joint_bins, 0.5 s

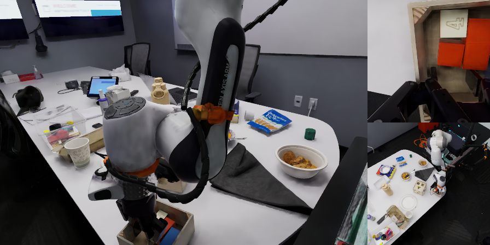R joints 29 46 14 -116 -42 162 -25, 406 413 31, 9 1 -100, -98 -20 -9, 43. Camera 68 550 483, 68 -60 -42, -68 -73 -8

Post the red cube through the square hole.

126 127 128 127 127 128 128 125
